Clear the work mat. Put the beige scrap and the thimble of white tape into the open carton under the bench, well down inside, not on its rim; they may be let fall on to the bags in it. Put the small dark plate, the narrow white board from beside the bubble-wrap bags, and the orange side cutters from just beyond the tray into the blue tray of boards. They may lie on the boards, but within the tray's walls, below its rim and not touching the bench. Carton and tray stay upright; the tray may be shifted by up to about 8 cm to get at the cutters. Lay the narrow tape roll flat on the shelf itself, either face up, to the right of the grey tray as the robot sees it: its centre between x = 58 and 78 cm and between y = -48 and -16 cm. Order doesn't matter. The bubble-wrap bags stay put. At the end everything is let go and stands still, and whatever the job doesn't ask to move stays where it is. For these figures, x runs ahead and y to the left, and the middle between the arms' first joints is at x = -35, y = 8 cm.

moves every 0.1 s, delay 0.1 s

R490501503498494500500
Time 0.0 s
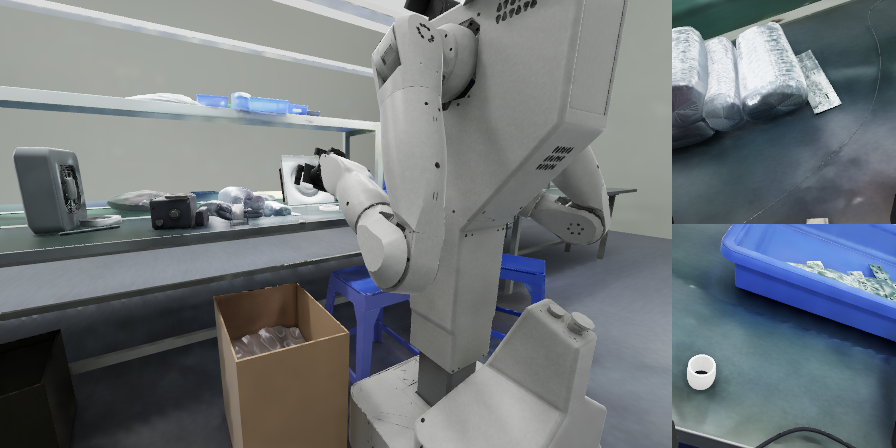C512 R581522564451539578575473560089e672541445 L474517506453534581588530538090e534541368

R481500508496489499500
R474499514496485499500
R472497517497484499500
R471499516496483498494
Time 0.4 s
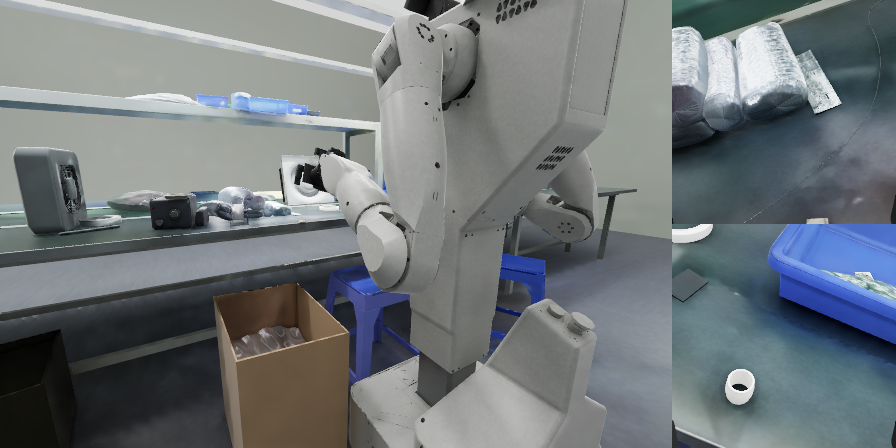C512 R570523566436544563562480576089e674541459 L474517506453534581588530538090e534541368

R471500516496483498494
R472499517496484498495
R473500518496485497500
R475500517497485492500
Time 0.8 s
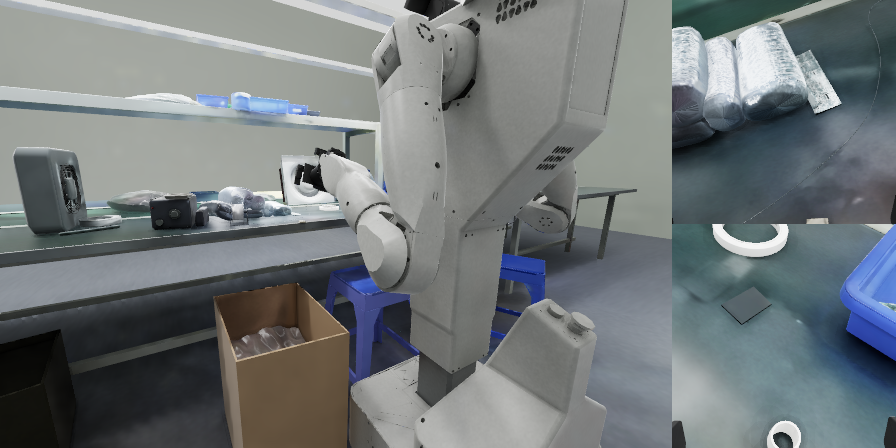C512 R559525568425549544543486589083e675540478 L474517506453534581588530538090e534541368

R478500517498487488500e504476574
R479499518499487486500e503471577
R477499518498485485500e504459586
R476501520498484484494e509439600
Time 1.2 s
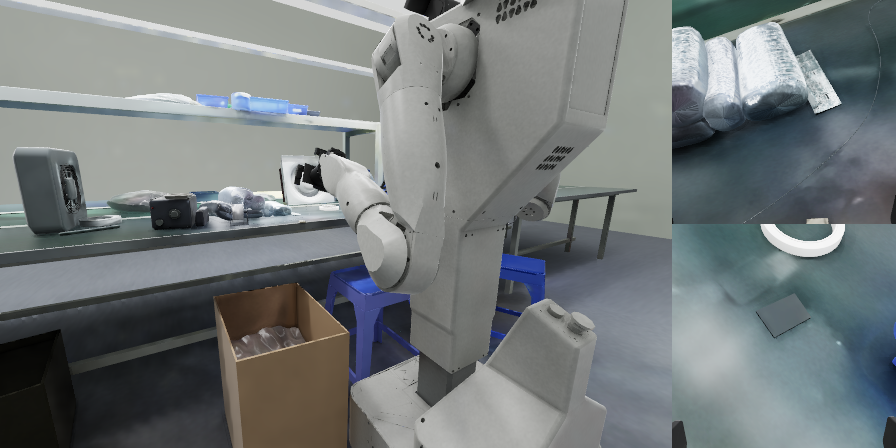C512 R550527571425560528525487596082e675534500 L474517506453534581588530538090e534541368

R474502521497483482494e506425608
R473504525497481479500e497417611
R471506528496479477500e485412612
R469507530495477474500e472409613
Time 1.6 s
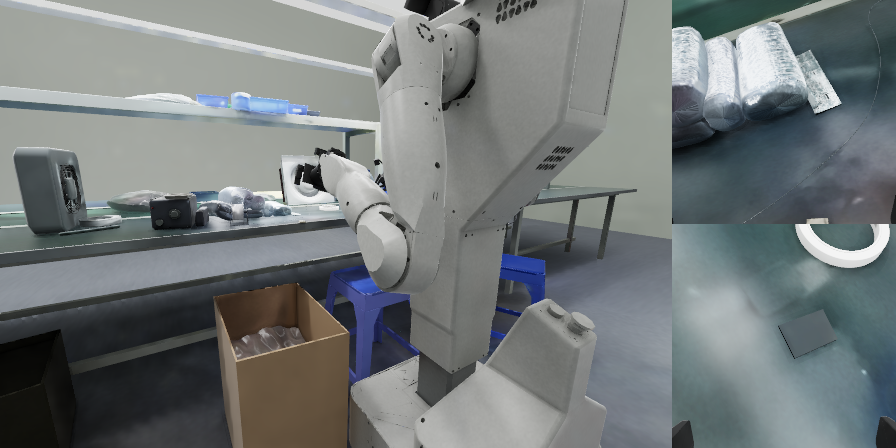C512 R542528571427567516511488599076e675525518 L474517506453534581588530538090e534541368

R468508534494475472500e461406611
R474507534495478474500e464411600
R475507537495478473495e458410597
R476506538496478472495e454410592
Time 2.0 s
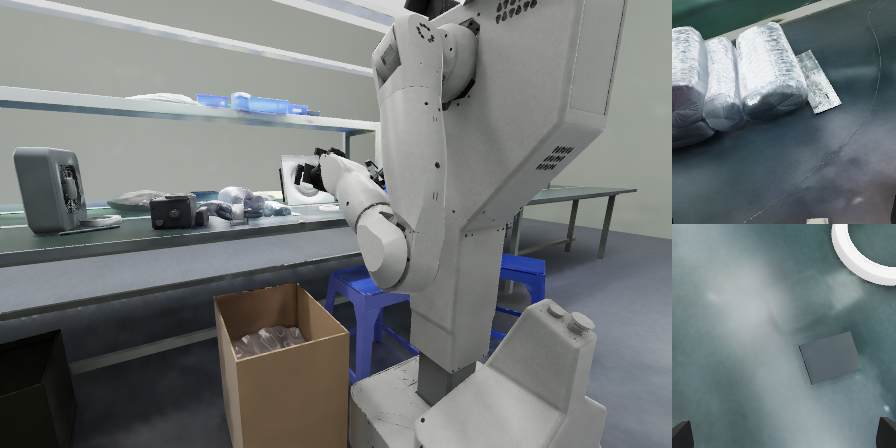C512 R535530570432573505497491600075e670517531 L474517506453534581588530538090e534541368

R478504539496479473500e451412586
R481503539497481474500e453416578
R484501539498482475500e454420571
R486499539498484477500e455424564
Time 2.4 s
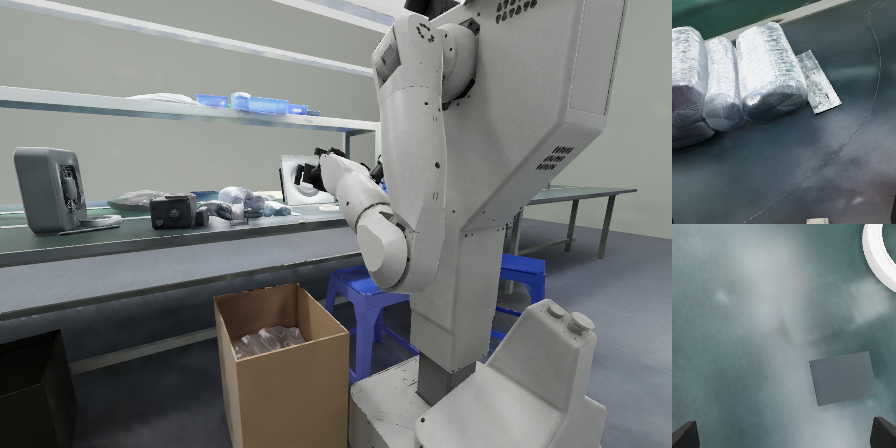C512 R530533572442581494484496599071e663507543 L474517506453534581588530538090e534541368

R487498538499485479500e456429557
R488496537499486481500e458434551
R488495534500488483500e459440544
R490493531500490485500e465448536
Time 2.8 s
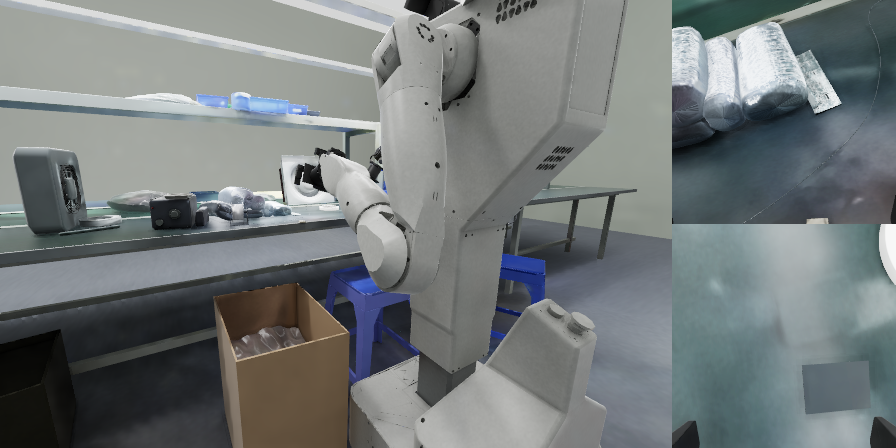C512 R527535574451586487475500597071e657499551 L474517506453534581588530538090e534541368

R494492528501493489500e473458528
R496490524502496493500e482468520
R498489519503498496500e490479512
R499490512
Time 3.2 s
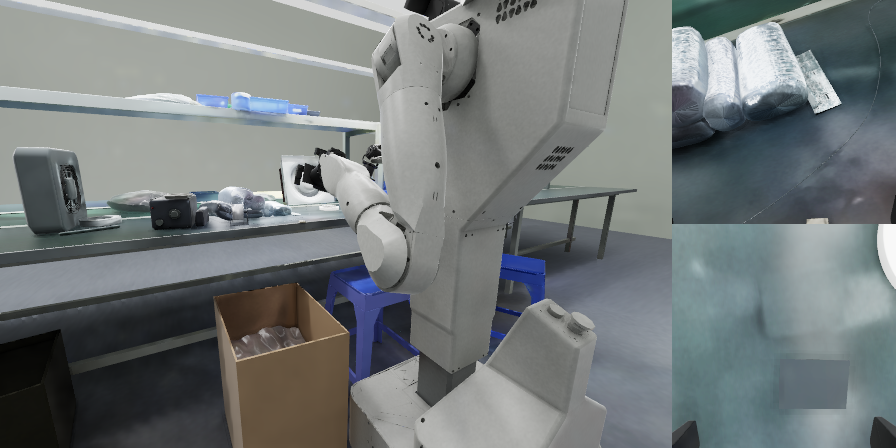C512 R525535580462591483468504595071e650489558 L474517506453534581588530538090e534541368

R500495506
R502501502
R502501502
R501500503
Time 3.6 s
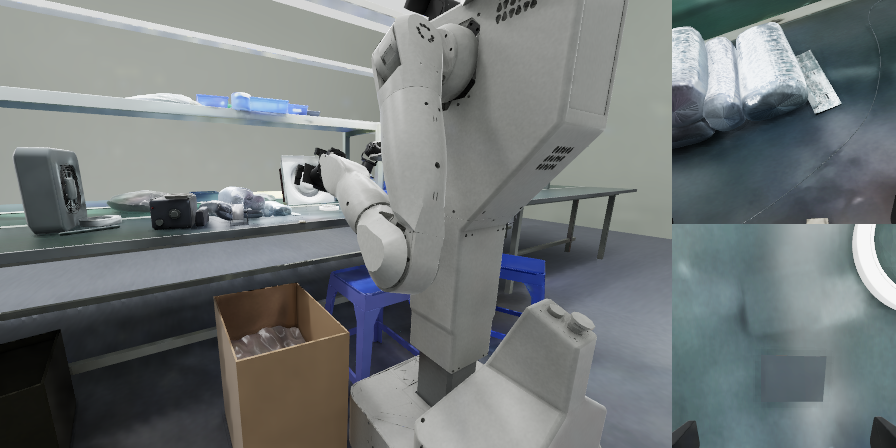C512 R525533582462591485467502594071e649488559 L474517506453534581588530538090e534541368

R501500503
R501500502
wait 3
R496514500
R491528500
R491531499499501500500
R493532494
R494530496
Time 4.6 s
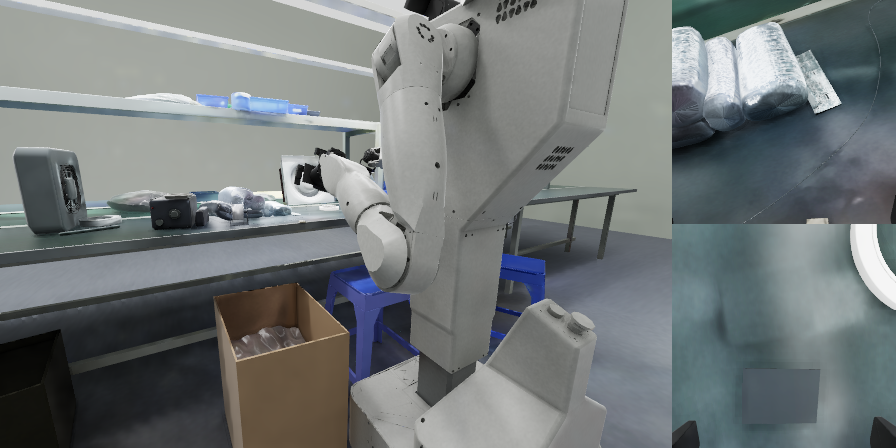C512 R522541582462591485468502595071e647491558 L474517506453534581588530538090e534541368

R496524499
R499519498
R500513499
R500510501
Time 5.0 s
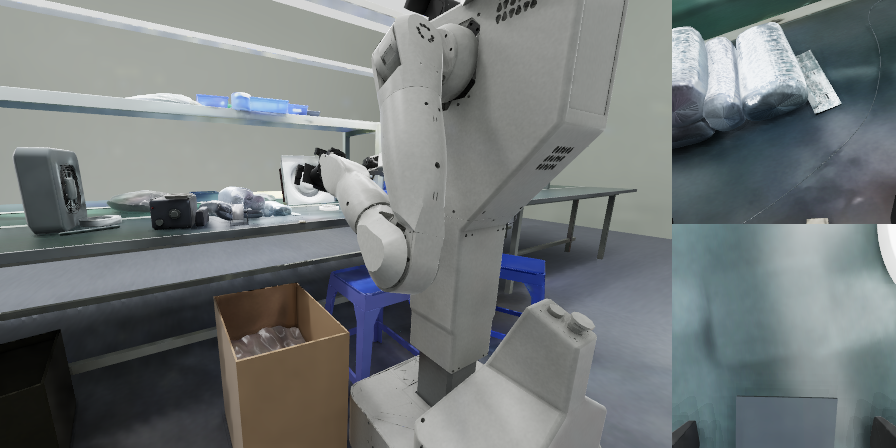C512 R521550582462591484468503595071e645495557 L474517506453534581588530538090e534541368

R499509500e499498501
R499509499e499497502
R500507498500500500460
R500505499500500499460
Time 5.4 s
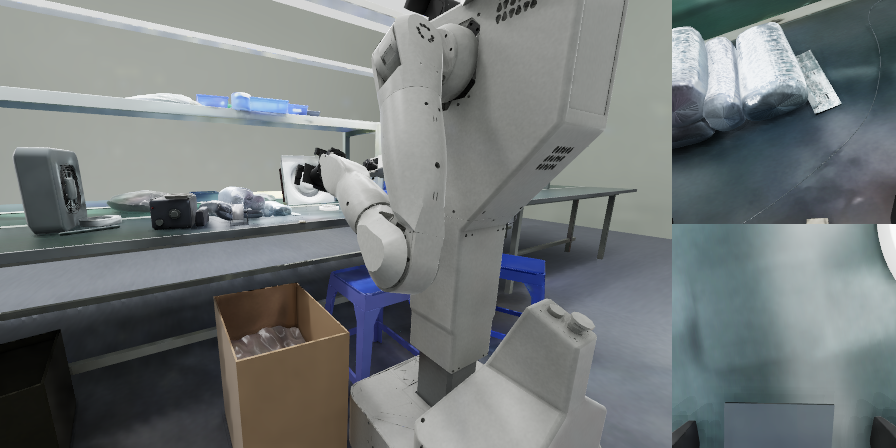C512 R521552582461591484468503595064e645494557 L474517506453534581588530538090e534541368

R501506501501501499474
R501506503501501499488
R501505502501501500488
R501505502501501500488
R501499502
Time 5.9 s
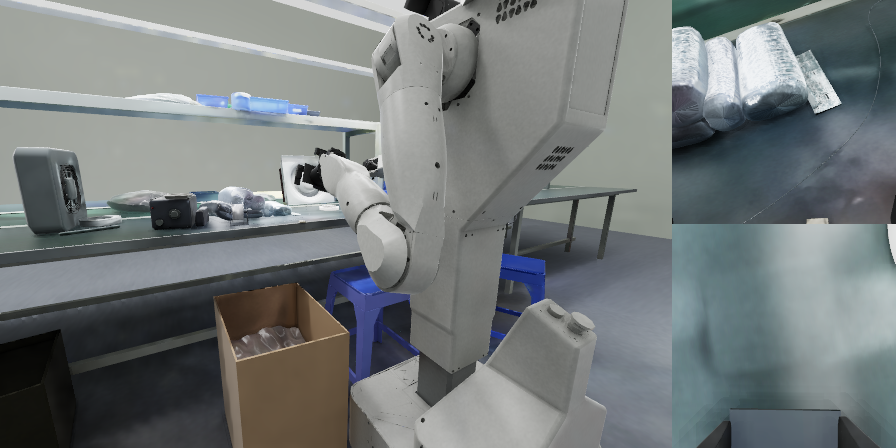C512 R521552581461591483468504595044e645494557 L474517506453534581588530538090e534541368

R501492502
R501477501
R501462501
R499461502
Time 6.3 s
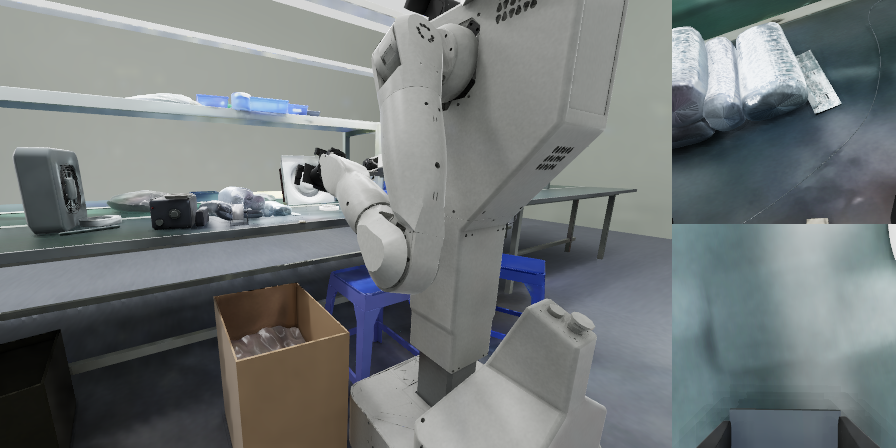C512 R522548580463591484468504595044e645492558 L474517506453534581588530538090e534541368

R498468505
R500485501
R501495498e501493503
R502499497e501495502
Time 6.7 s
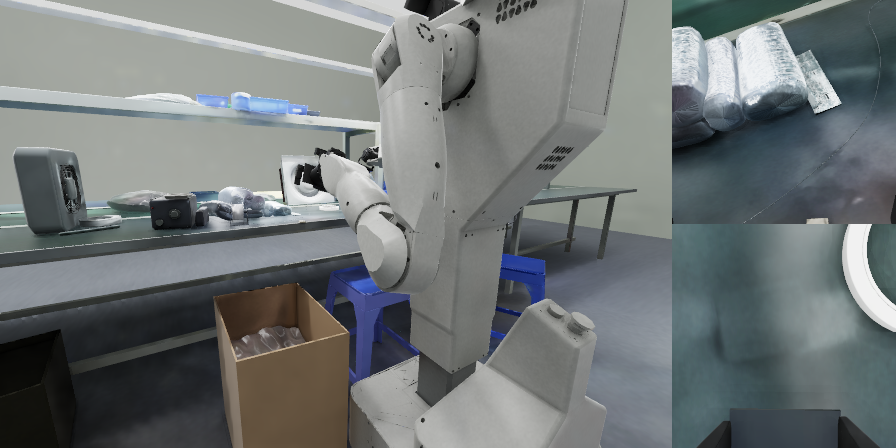C512 R520539582461591485468502595044e646489559 L474517506453534581588530538090e534541368

R501497500
R499493502
R500494502
R500497500
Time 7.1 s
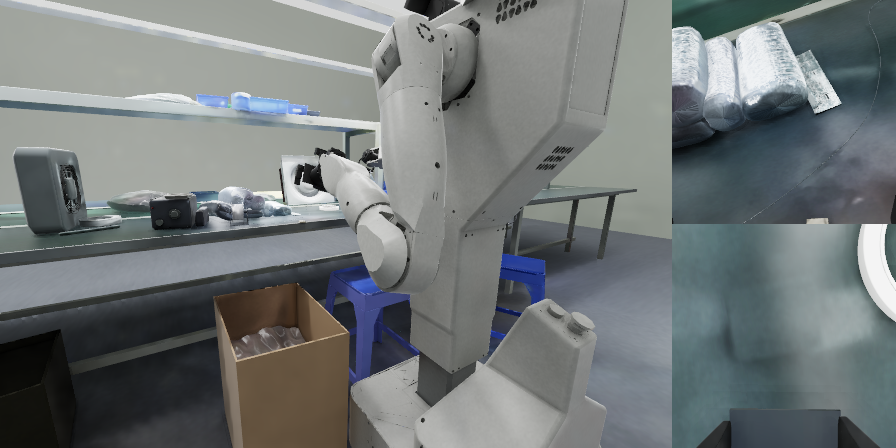C512 R521540581462591484468503595044e646488560 L474517506453534581588530538090e534541368

hold
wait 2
R501493503500503500490
R501486507500505501490
R503477519501511504490
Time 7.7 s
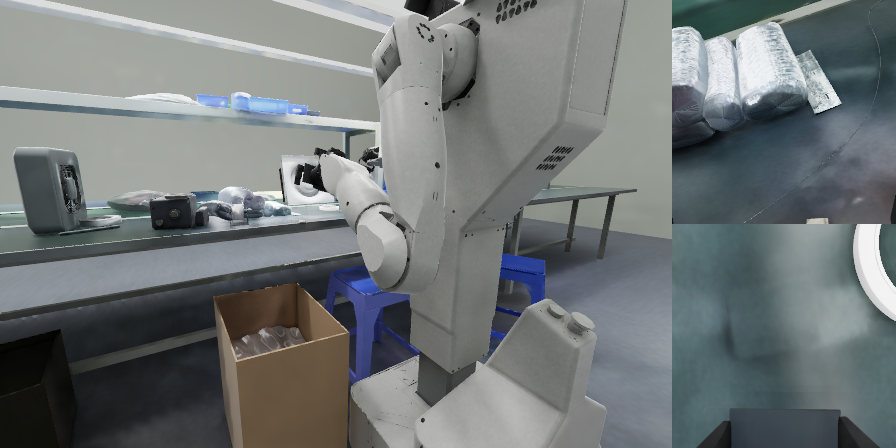C512 R521537582461591485471503596044e647487560 L474517506453534581588530538090e534541368

R506473529501516505490
R510484534500516504490
R511498534499514503490e511487503
R510503532499512502490
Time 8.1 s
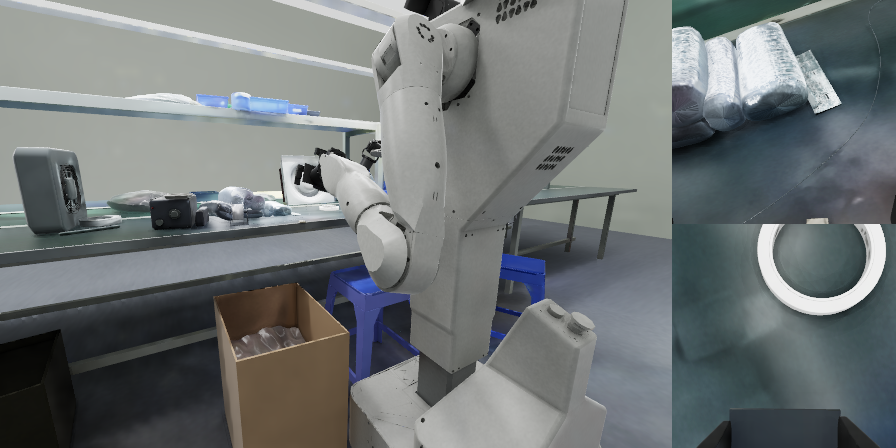C512 R522528593452588495490501599043e650486560 L474517506453534581588530538090e534541368

R509499536501513502490
R507498537501513503490
R508500535500512503490
R508502536500513504490
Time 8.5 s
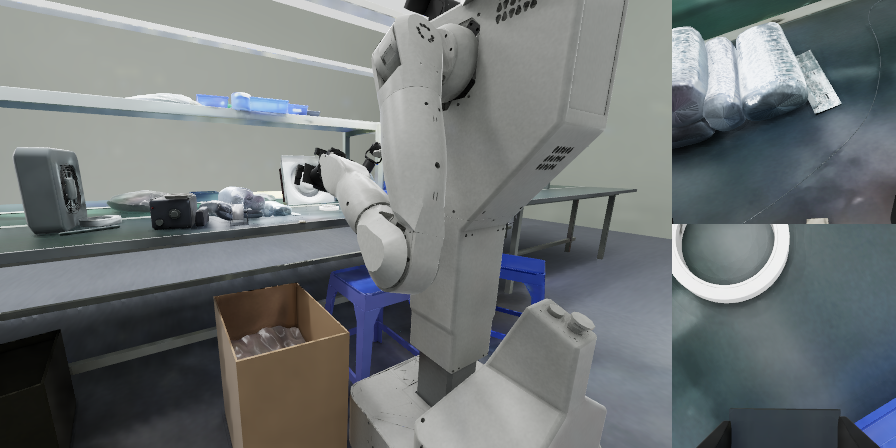C512 R525527607449586504508500600043e651484560 L474517506453534581588530538090e534541368

R508506534499513503490
R508509532499512502490e498501500
R506506531499512503490e496499501
R505503533499512504490
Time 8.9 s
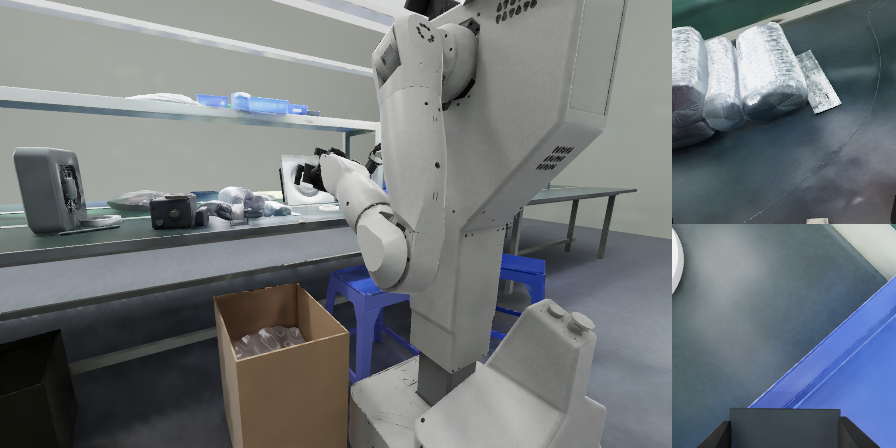C512 R529529622447584514526501596043e651486560 L474517506453534581588530538090e534541368

R505499535500512504490
R505504535500513504490
R504511532500514504490e491505499
R503516521499511503490e494501501
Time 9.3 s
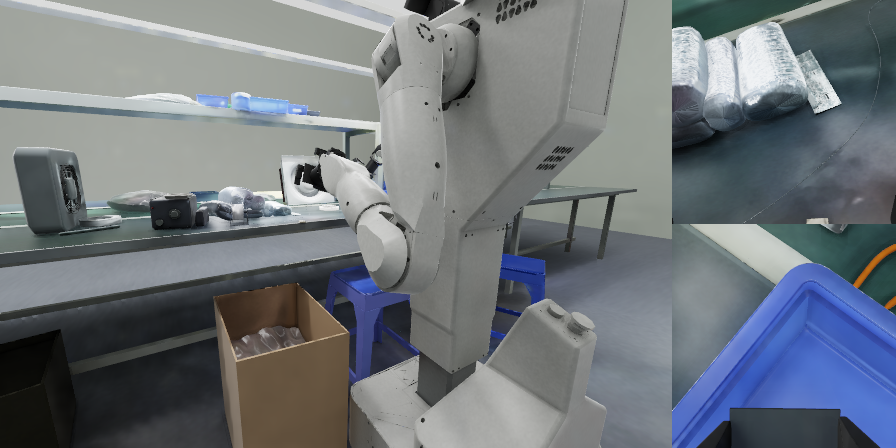C512 R532526638445580525544502590043e649487560 L474517506453534581588530538090e534541368

R502524513499506501490
R501526514500503501490
R500528512500502501490
R500521505
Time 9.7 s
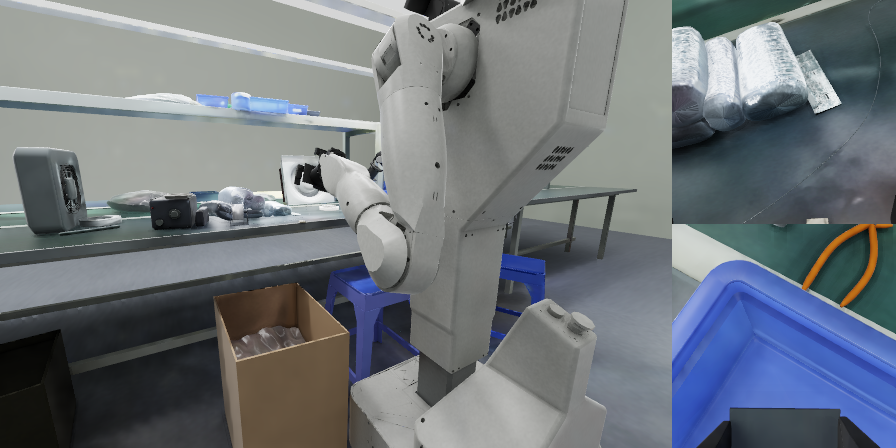C512 R533534645445578530552503585043e646488559 L474517506453534581588530538090e534541368

R499520499e498498501
R499518498e499496502
R500514500
R500507504
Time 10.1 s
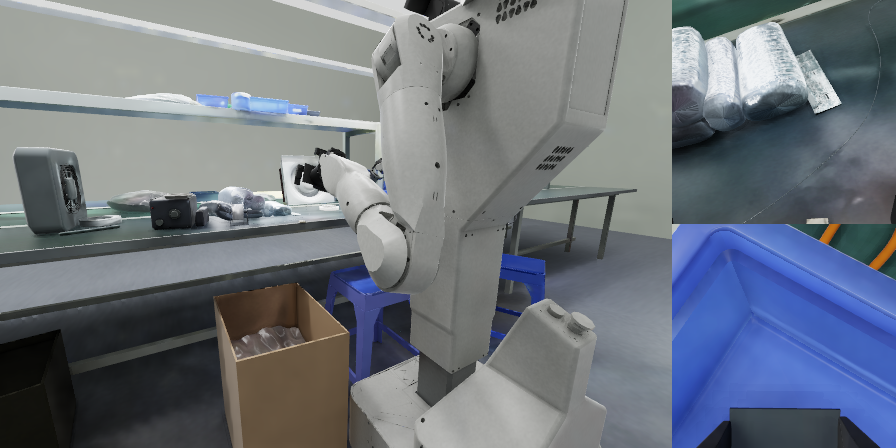C512 R533544644446579528551505586043e645489559 L474517506453534581588530538090e534541368

R499507503
R500509500
R498509499e498496502
R498510498e498495503
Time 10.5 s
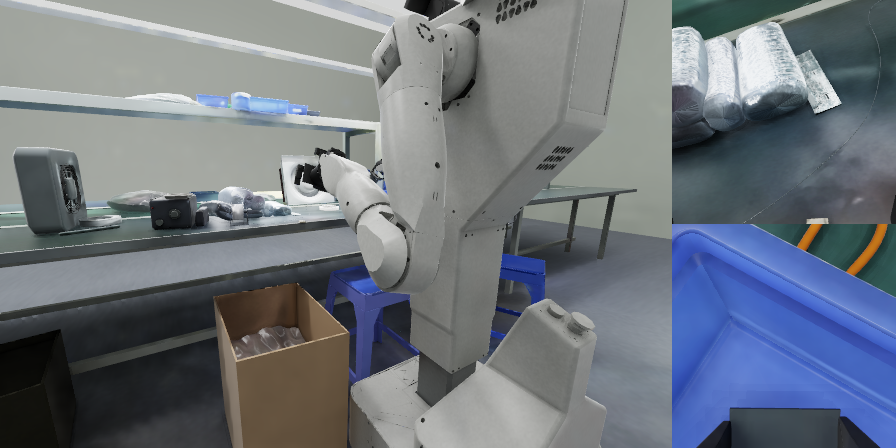C512 R533545646445578530552504585043e645489559 L474517506453534581588530538090e534541368

R500510499
R500502503501501500515
R500500503500501500515
R499500501500500500511
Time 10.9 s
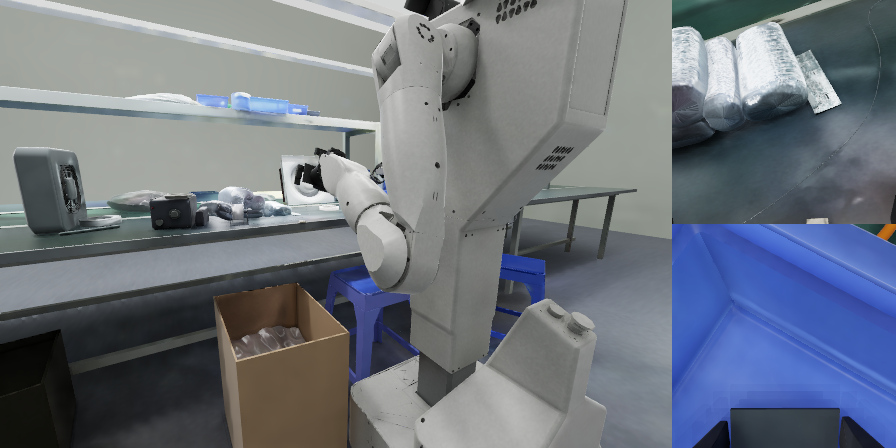C512 R533549645446579530552504585056e645488560 L474517506453534581588530538090e534541368

hold
hold
R498501499
hold
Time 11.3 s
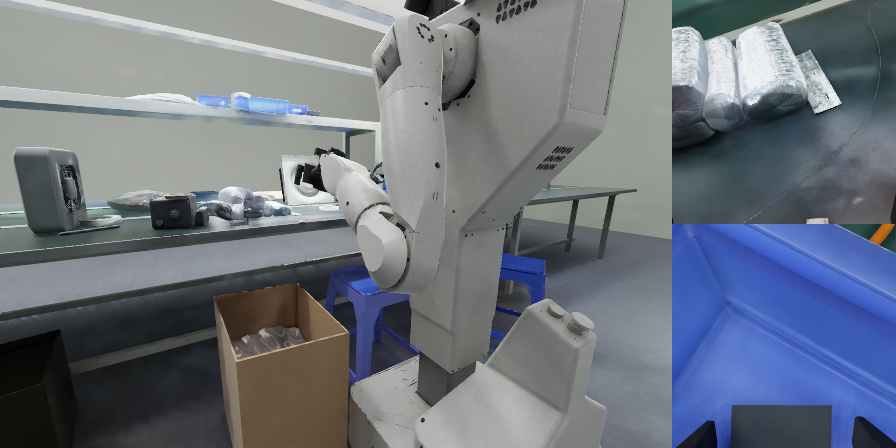C512 R533549645446579530552504585057e644488560 L474517506453534581588530538090e534541368

hold
hold
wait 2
R501493500500503500500
R501485500500506500500
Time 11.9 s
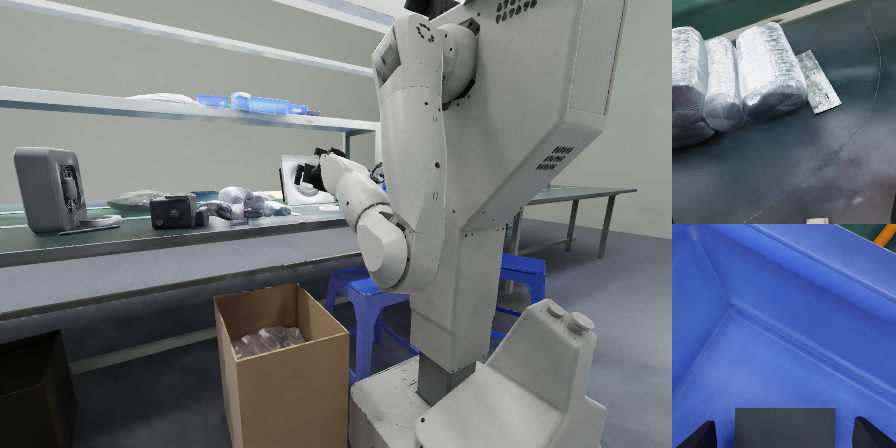C512 R533548646446579530553504585057e644488560 L474517506453534581588530538090e534541368

R499468499500511500500
R500457498500515499500
R494462495501514500500e499497502
R488476492500512500500e493496503
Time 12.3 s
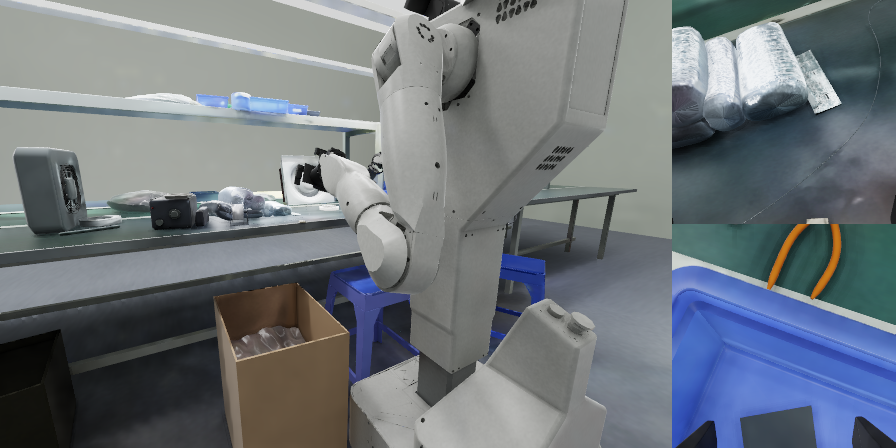C512 R533534647453579541568502573057e644489559 L474517506453534581588530538090e534541368

R477489489500511499495
R466495486501512499495
R462500482500509500500
R463510481499506501500e472504499
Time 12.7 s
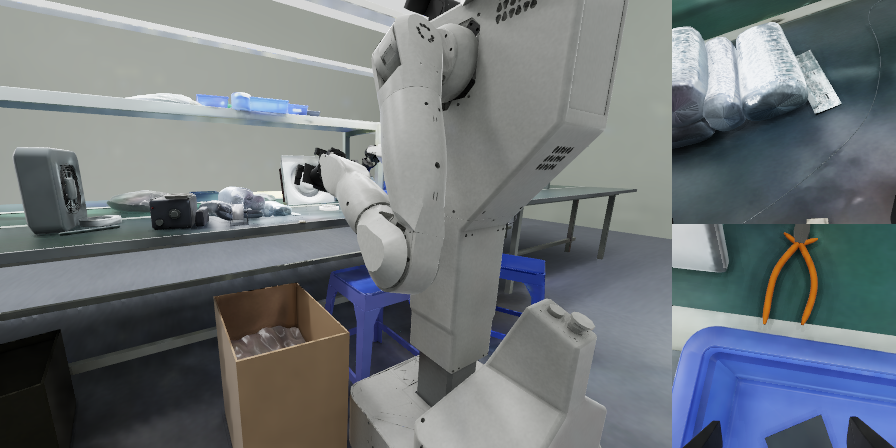C512 R526528645464578551581499559052e638490560 L474517506453534581588530538090e534541368

R474515487499507500500e478500500
R488510496500506499500
R494505502501503501500
R497508502
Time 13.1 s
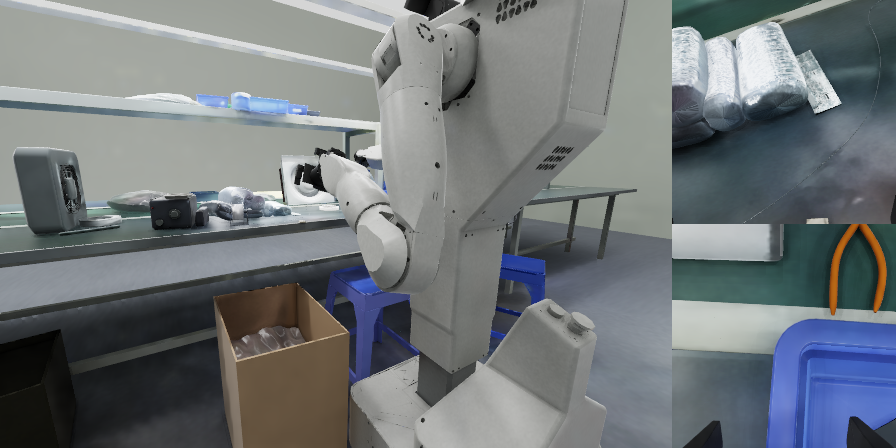C512 R516534639468579552585500552052e629492559 L474517506453534581588530538090e534541368

R501513501e501495503
R501511500e502492504
R501508500
R502502504
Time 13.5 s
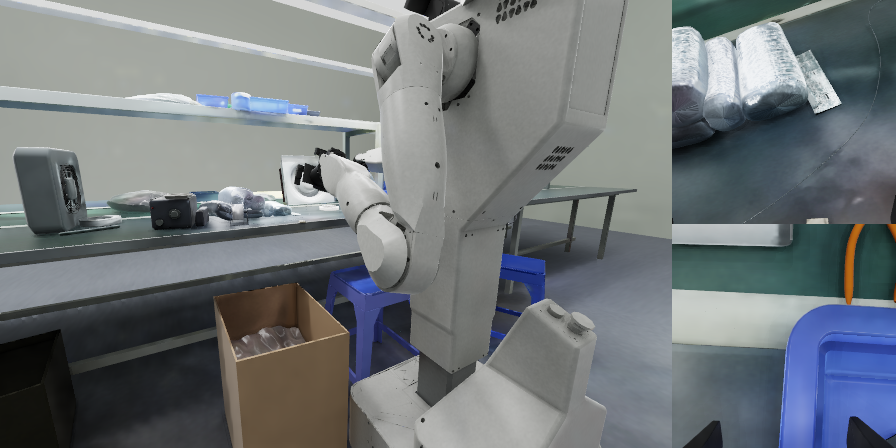C512 R516539638468579552585500552052e628491559 L474517506453534581588530538090e534541368

R501503504
R500506501
R501506501e500494503
R500504500500500500460e501494503
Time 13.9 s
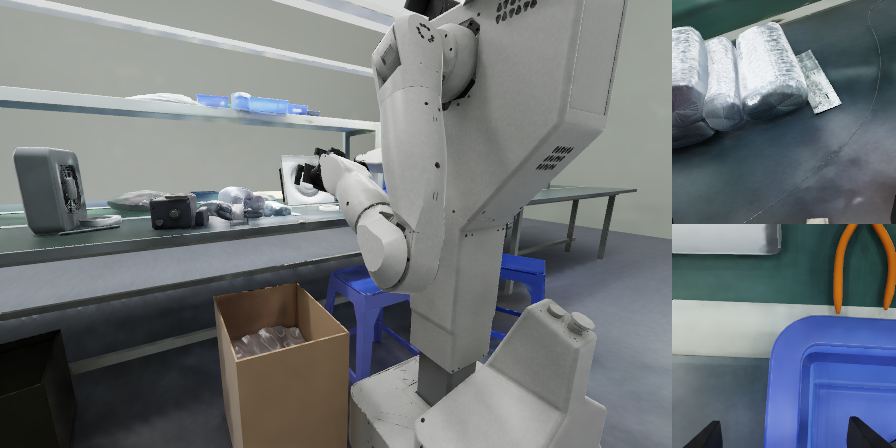C512 R516540640468579553586500551052e628491559 L474517506453534581588530538090e534541368

R501500500500500500460
R501495504500500500472
R498496501500499501490
R497496500500499501490
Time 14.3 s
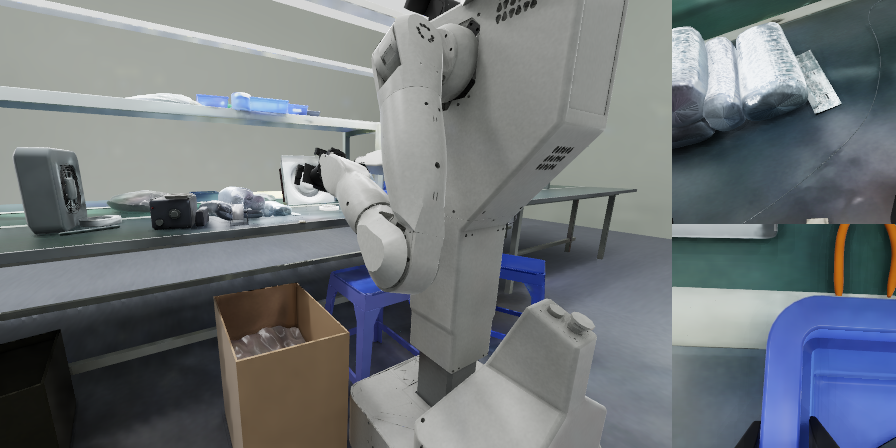C512 R517542640470579553586499551019e628490560 L474517506453534581588530538090e534541368

R497495500500499502490
R497496500
R498497501
R498497500
R498498500
R498499500
R498499500
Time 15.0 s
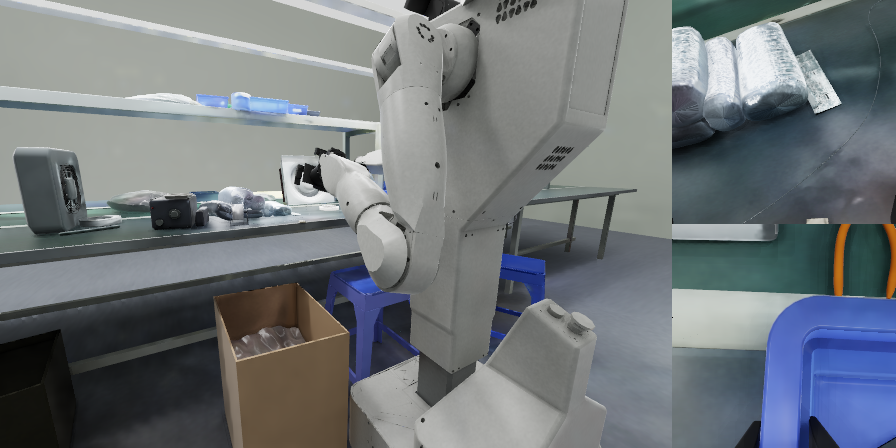C512 R517542640469579553586499551019e629490560 L474517506453534581588530538090e534541368

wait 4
R495499496500499500490
R492499492500498500490
R491499488500497500490
R488500485500496500490
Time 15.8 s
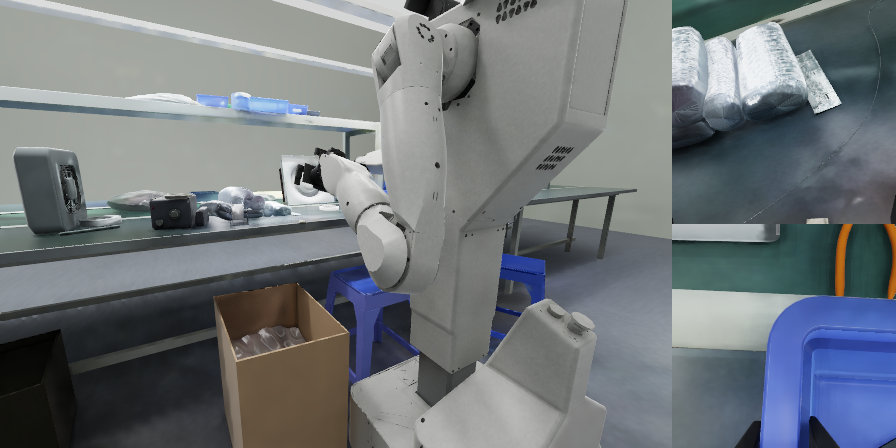C512 R516542640468579553585499552019e629490560 L474517506453534581588530538090e534541368

R487500482499496500490
R487501480499496500490e500495502
R487500475499495501490e504495503
R487497472499494502490
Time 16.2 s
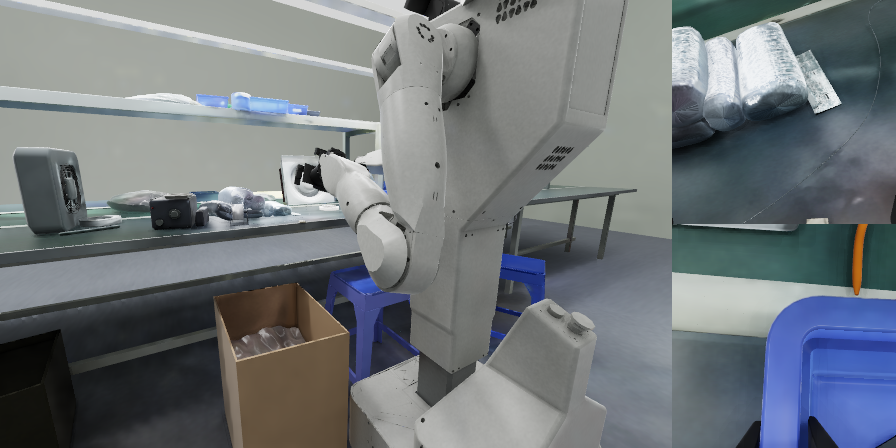C512 R516542637468579552583497555018e630489560 L474517506453534581588530538090e534541368

R488498477498495502490
R488500478498496501490
R489500477498496501490
R490501475498495502490
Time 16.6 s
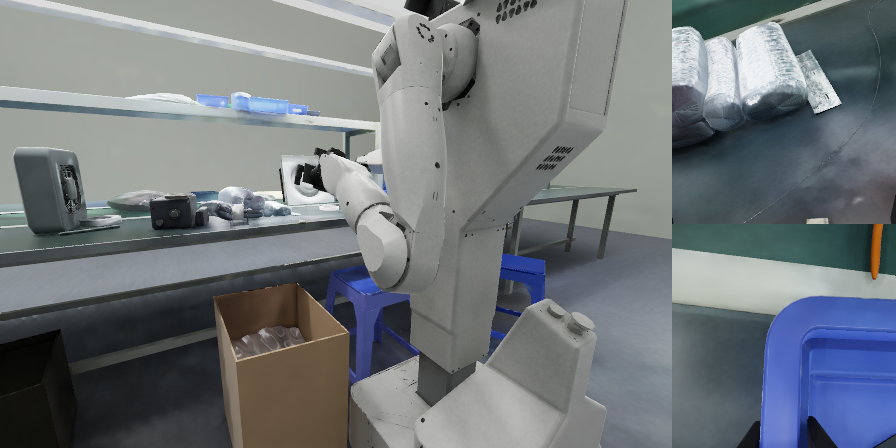C512 R516541632466579551581497558018e633488561 L474517506453534581588530538090e534541368

R490502480498496502490
R491503482498497502490e501494503
R491502481498497502490e501493503
R491499481498497502490
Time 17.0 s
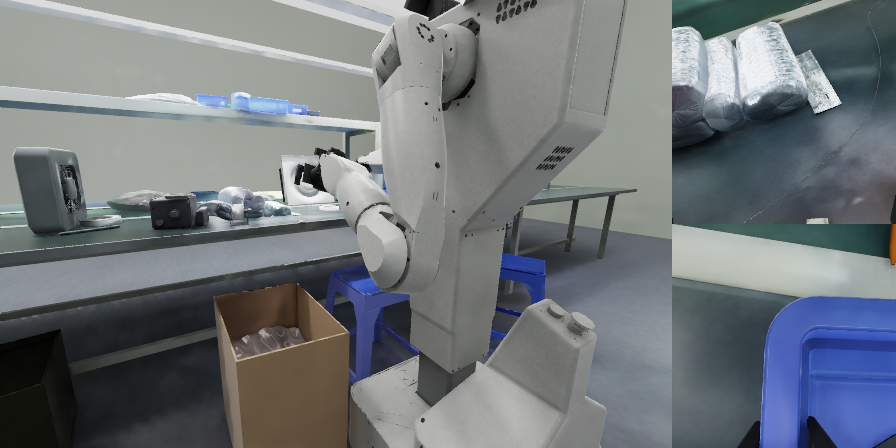C512 R516542628465579550579496561018e635487561 L474517506453534581588530538090e534541368

R491498482498498502490
R491500483498498502490
R491501485498499502540
R491501488498499501540
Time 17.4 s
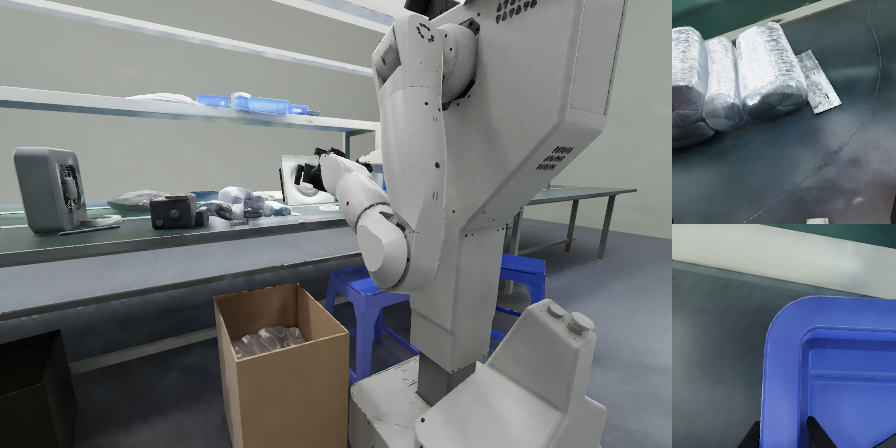C512 R514541625460579548577500564027e636486561 L474517506453534581588530538090e534541368

R496503492500500499531
R503506498501502497510
R507509499501502496500
R506507500500502497500
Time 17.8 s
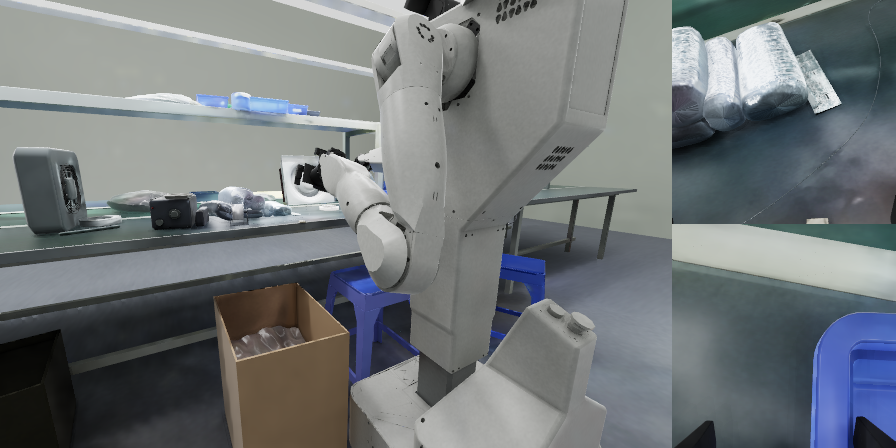C512 R511539623459578547576502565057e636486562 L474517506453534581588530538090e534541368

R503504500
R502503500
R501503499
R501502500
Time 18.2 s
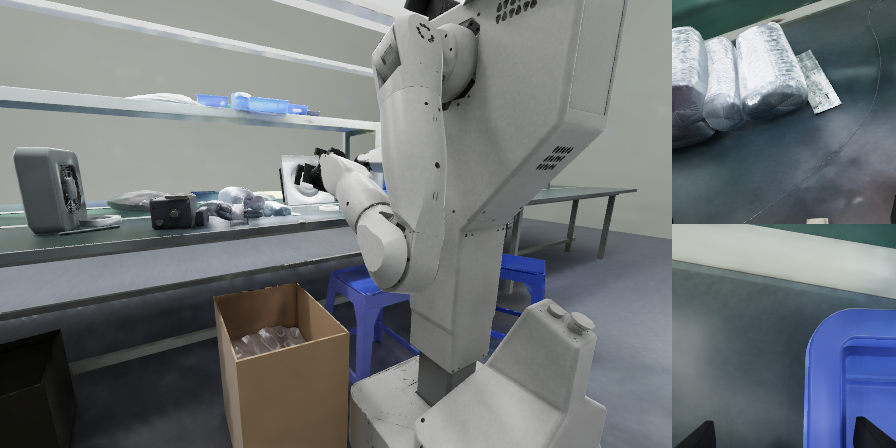C512 R512539623460578547577501564057e636486562 L474517506453534581588530538090e534541368

hold
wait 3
R500493500
R500486500501500501500
R501473503501501502500
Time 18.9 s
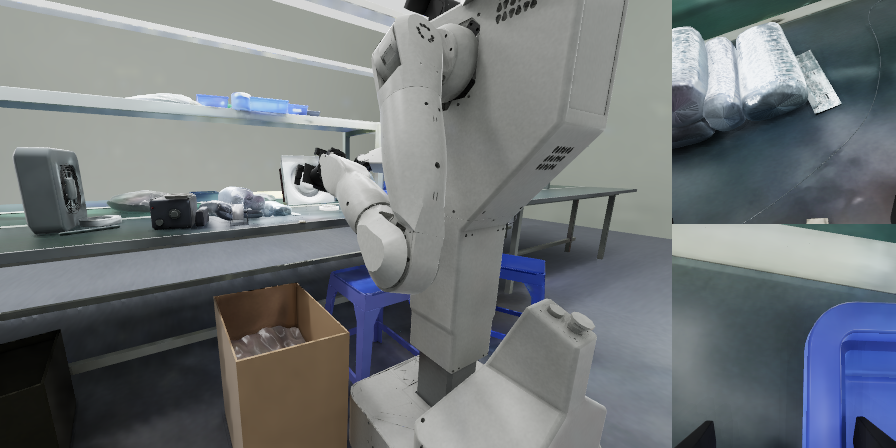C512 R512540622461579547577500563057e636486562 L474517506453534581588530538090e534541368

R502461507501501503500
R505466525502502504500
R508480538503502503500
R509494534502502501500
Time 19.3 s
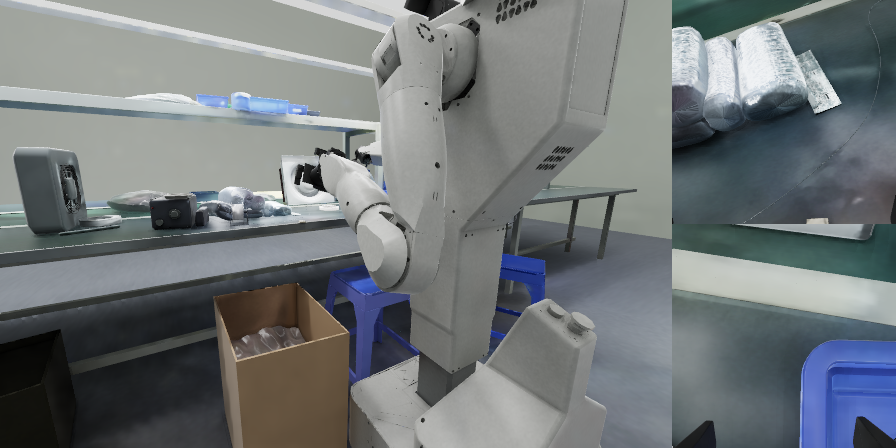C512 R512528626457577548578503563057e636483563 L474517506453534581588530538090e534541368

R510500532501502501500
R507500533501501502500
R508500537
R508496540502502502500
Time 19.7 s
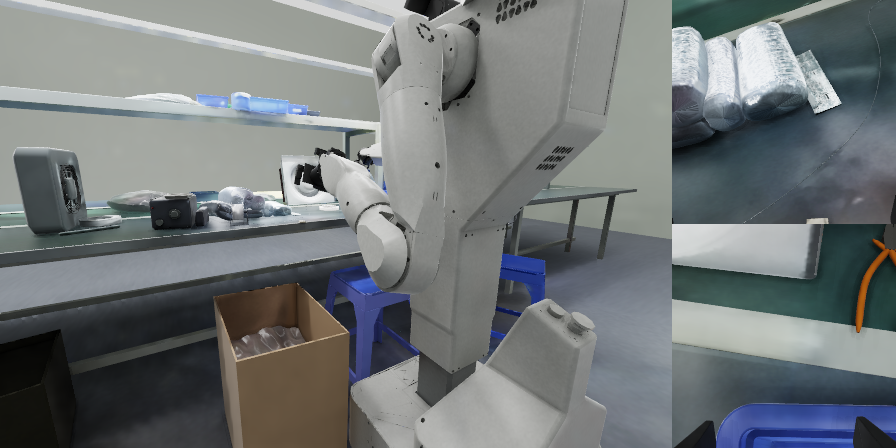C512 R515530639457575550579504562057e635481563 L474517506453534581588530538090e534541368

R506495536502502502500
R505497530501501502500
R503498523
R502497519501501501500
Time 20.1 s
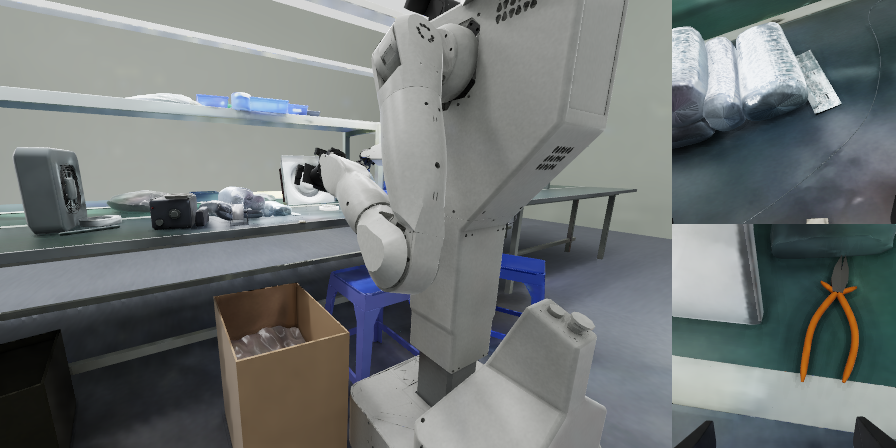C512 R518530653456574551579505560057e631479564 L474517506453534581588530538090e534541368

R502496516
R500496513
R501497511501501501500
R501497510
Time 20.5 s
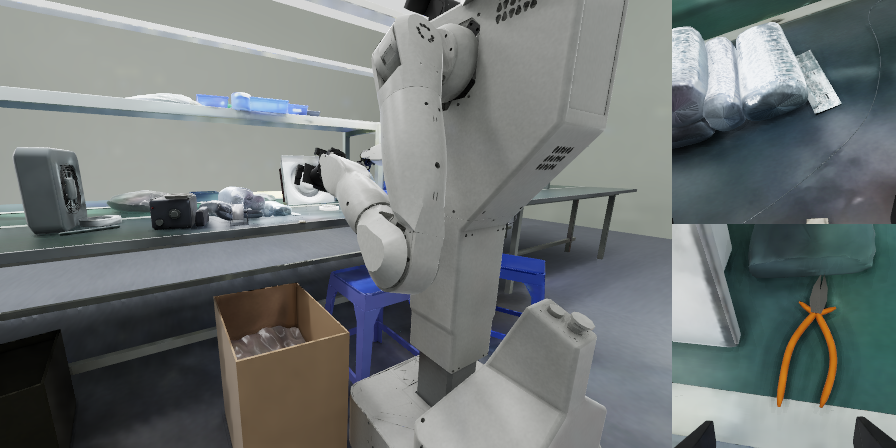C512 R519530658456573552580506560057e629478565 L474517506453534581588530538090e534541368

R501498509e497493502
R501498510e497492502
R500494510
R500493508
